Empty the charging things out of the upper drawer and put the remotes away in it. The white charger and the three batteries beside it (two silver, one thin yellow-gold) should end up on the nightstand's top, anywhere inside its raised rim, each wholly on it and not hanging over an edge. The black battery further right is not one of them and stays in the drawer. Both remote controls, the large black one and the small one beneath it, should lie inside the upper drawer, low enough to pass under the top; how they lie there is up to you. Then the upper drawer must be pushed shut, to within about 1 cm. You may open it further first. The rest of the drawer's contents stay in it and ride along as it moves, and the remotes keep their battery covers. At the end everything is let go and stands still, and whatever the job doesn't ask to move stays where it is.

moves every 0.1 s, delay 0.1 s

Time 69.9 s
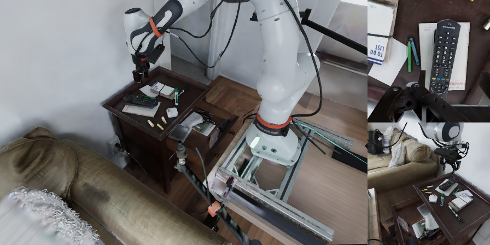C546 R447667481500600498473498404073e543543440

R493501506
R493502505
R494503503
R496505502
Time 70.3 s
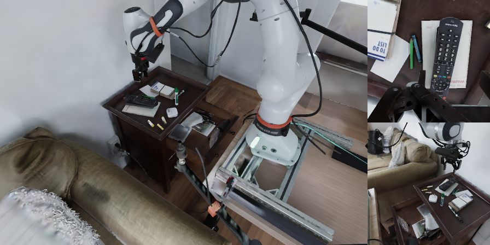C546 R446666483500600500475500403073e543543441

R497504501
R498503500
hold
hold
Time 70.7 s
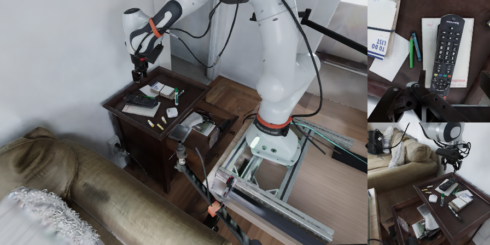C546 R445668483500600499475499403073e542544441

R501498499
R502498499
R502499499
R502499499
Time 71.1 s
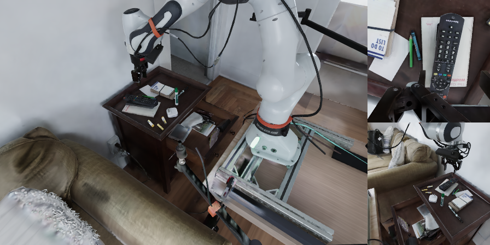C546 R445667483499600499475499403073e542545442

R502499499
R502499499
R502499499
R502499499
R502499499
R502499499
R502499499
R502499499
R501508499500501500500
R501517498500502500500
R498535498500504500500
R495551498500505501500
R490564499501507502500
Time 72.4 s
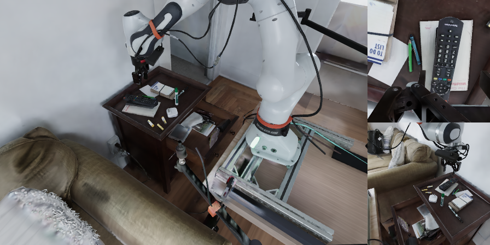C546 R447672482501600499472499404073e540547443

R488571499501507502500
R487567501501506502500
R486559503501504503500
R485544506501502503500
